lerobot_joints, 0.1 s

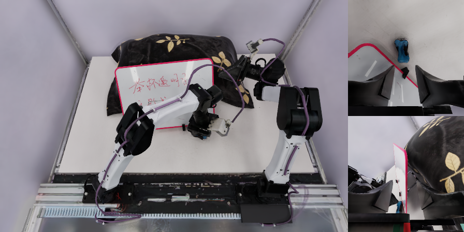R joints -4 120 70 67 -75 54, 457 -163 215, 32 95 8, 76 -20 -62, 61. L joints -53 131 113 -67 13 63, 265 -60 67, -13 -21 -97, -89 45 3, 49. Camera -111 13 855, 49 3 -87, 1 -100 -3
{"right_j1.pos": -4.3, "right_j2.pos": 120.1, "right_j3.pos": 69.8, "right_j4.pos": 67.1, "right_j5.pos": -74.8, "right_j6.pos": 54.3, "right_grip.pos": 72, "left_j1.pos": -52.9, "left_j2.pos": 130.9, "left_j3.pos": 113.5, "left_j4.pos": -67.2, "left_j5.pos": 13.4, "left_j6.pos": 62.9, "left_grip.pos": 57}

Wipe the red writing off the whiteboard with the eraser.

{"right_j1.pos": 0.3, "right_j2.pos": 121.3, "right_j3.pos": 73.1, "right_j4.pos": 61.1, "right_j5.pos": -70.4, "right_j6.pos": 50.8, "right_grip.pos": 42, "left_j1.pos": -53.5, "left_j2.pos": 134.5, "left_j3.pos": 111.6, "left_j4.pos": -60.7, "left_j5.pos": 12.8, "left_j6.pos": 60.3, "left_grip.pos": 54}
